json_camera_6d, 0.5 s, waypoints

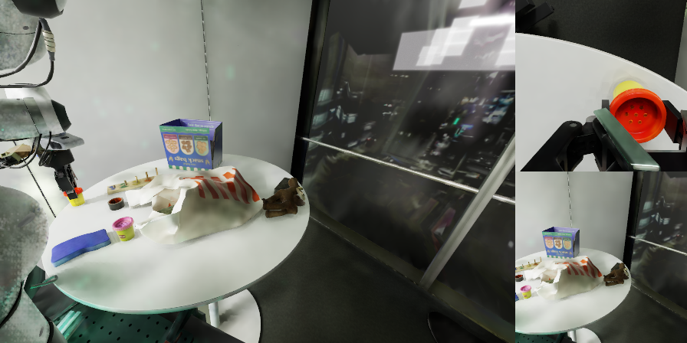R -655 76 660, -3 90 43, -63 -35 69, 51. Camera 426, 4 -90 -43
{"arm": {"position": [-0.655, 0.076, 0.660], "rotation": [-0.777, 0.248, -0.579, -0.629, -0.354, 0.693], "gripper": 0.051}}

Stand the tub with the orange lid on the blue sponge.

{"arm": {"position": [-0.587, 0.052, 0.570], "rotation": [-0.773, 0.251, -0.583, -0.634, -0.351, 0.690], "gripper": 0.011}}
